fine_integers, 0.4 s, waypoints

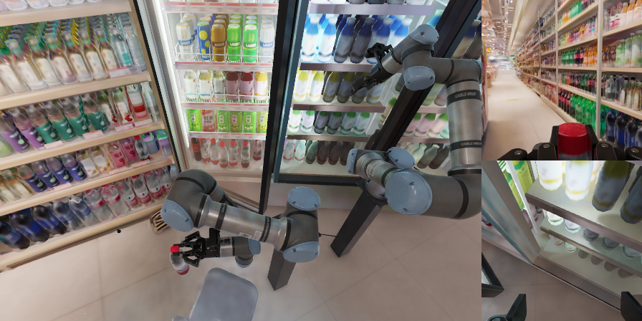R 266 -176 617, 48 1 -87, 0 -100 -1, 88. L 92 737 250, 34 94 4, 94 -34 1, 28. Camera -378 680 1166, 63 -29 -72, -42 -91 0
26574,-17561,61735,-30288,45,-7824,8758,9174,73696,24992,-14198,-10052,-14886,2820

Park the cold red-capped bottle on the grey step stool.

26575,-17562,61736,-30288,45,-7824,8760,-5512,70083,9343,-12883,-11087,-13400,988
